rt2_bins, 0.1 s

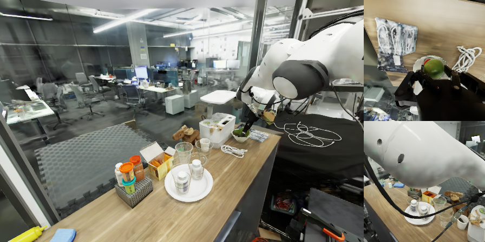R 569 -497 71, 29 0 -96, -12 99 -4, 61. Camera 267 383 541, 64 -66 -40, -73 -68 -5

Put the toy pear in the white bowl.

0 128 128 129 127 127 128 18
